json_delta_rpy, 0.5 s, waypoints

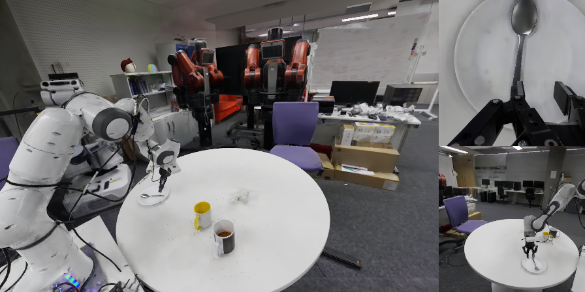R 480 218 43, -32 26 -91, 63 78 0, 40. Camera 127 -690 696, 64 65 -41, 68 -73 -8

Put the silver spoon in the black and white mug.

{"arm": {"position": {"x": -10.4, "y": 2.4, "z": 8.8}, "rotation": {"roll": 0.1, "pitch": 0.6, "yaw": -1.1}}}
